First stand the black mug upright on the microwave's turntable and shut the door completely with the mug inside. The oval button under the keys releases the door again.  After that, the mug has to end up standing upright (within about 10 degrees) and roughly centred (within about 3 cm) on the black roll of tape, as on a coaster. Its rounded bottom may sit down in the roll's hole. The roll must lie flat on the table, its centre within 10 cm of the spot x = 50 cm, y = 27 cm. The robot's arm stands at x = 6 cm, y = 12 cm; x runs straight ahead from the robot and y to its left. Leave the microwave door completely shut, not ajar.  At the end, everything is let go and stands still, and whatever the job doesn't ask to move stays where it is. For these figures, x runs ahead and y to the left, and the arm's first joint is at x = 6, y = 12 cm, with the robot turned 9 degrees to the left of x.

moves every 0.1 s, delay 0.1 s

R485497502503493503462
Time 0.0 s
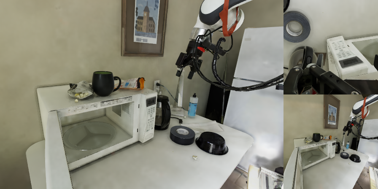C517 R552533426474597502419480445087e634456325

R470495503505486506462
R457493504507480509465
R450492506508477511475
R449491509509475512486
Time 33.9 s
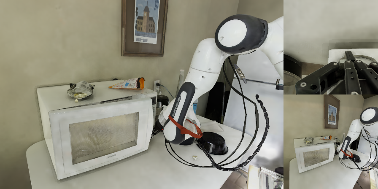C517 R520625445465582545422501437000e578487375

R493497502
R492497502
R492497502
R493497502
R493497502
R510488489497500499500
R528479476493499497500
R535458469490498494500
R537436466488497492500
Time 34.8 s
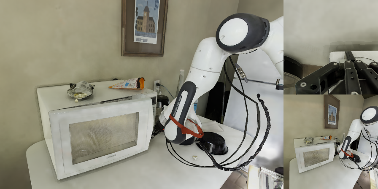C517 R523625444467584543422501437000e580484374

R530418468488496491500
R524408467488494490500
R521407468488493490500
R521409470489493489500
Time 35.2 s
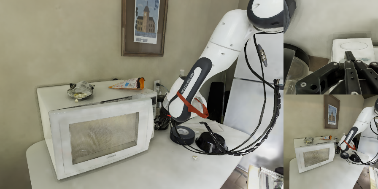C517 R527605440472590533423500436000e593469362

R517414474489494489500
R512417479490495489500
R503420485491497490500
R496423489492498490500
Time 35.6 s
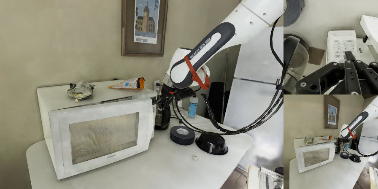C517 R528579435479595521426498432000e607458346

R487427490492499490500
R480431491492500489500
R463449489492502490500
R448467487493505490500
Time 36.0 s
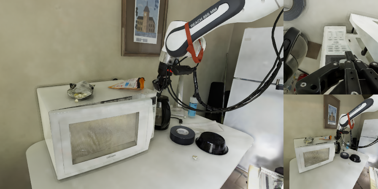C517 R523555433485598513428498431000e611457341

R442488488494506491500
R442504491495506491500
R454511496496505492500
R465511499497504493500
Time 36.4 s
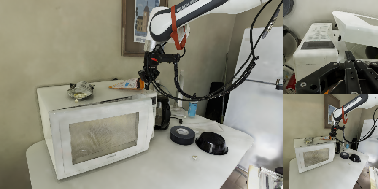C517 R507548429490599507425497434000e603459346

R481506502498503494500
R493502502499503495500
R501499501500502496500
R504498499501502496500
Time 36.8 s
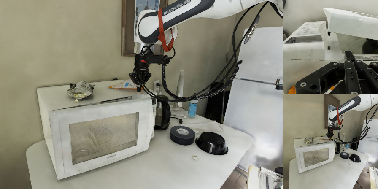C517 R499551429492600504424497436000e596463351

R506499498501501496500
R506500498501501496500
R505500497501501497500
R503500498
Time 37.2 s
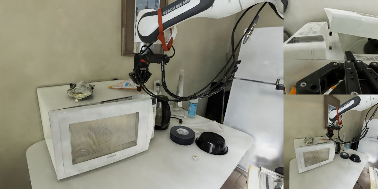C517 R500550429494600505423499436000e596463352

R501500498
hold
hold
hold
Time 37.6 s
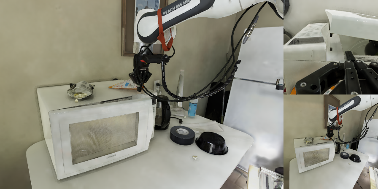C517 R500550429496600505423500437000e596463352

hold
R502513500
R502526501
R503539500
R502547501
R507539490501496502500
R512526478502492503500
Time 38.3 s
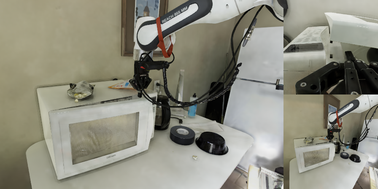C517 R501559428497600504423500436000e595463352

R518513462503487504500
R522503449504482505500
R525497439504478506500
R526496433504475507500
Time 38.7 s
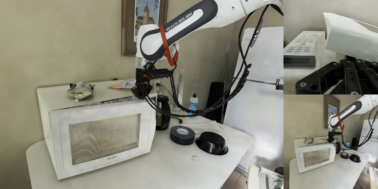C517 R504565417495600506432501427000e600461347

R524497431504473508500
R522498431504472508500
R518499432503472508500
R515500433503473509500
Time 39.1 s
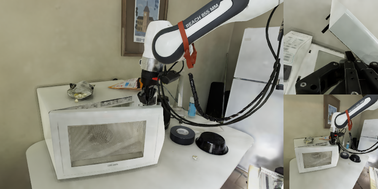C517 R507564400490599507451501413000e609457337

R510500435502473509500
R507500437502473510500
R503499439501473510500
R499499440501473510500
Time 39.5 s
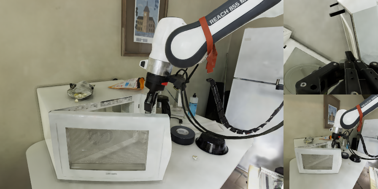C517 R508564380483598504476500403000e618455329

R495499443501473510500
R492500444501473510500
R489500446500473509500
R486500447500473509500
